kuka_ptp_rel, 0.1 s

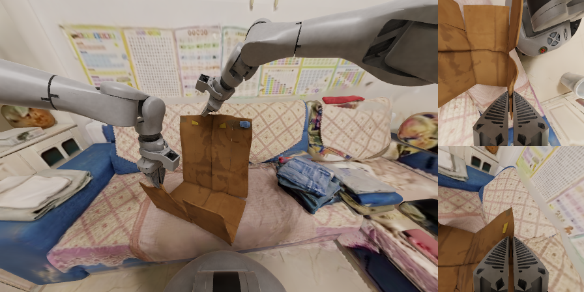R joints 73 -24 -105 -89 78 -46 10, 696 103 525, 64 44 -63, 77 -30 57, 9. L joints -91 59 141 -135 -16 43 -73, 415 280 301, 10 19 -98, -93 36 -3, 8. Base. Camera 40 24 705, 87 0 -50, 0 -100 0

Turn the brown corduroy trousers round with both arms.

R: PTP_REL {A1 0.17, A2 1.18, A3 -1.44, A4 1.46, A5 -4.21, A6 3.26, A7 3.65}
R: GRIP(0.0)
L: PTP_REL {A1 0.19, A2 -0.22, A3 -0.96, A4 -0.47, A5 -7.53, A6 3.82, A7 4.16}
L: GRIP(0.0)
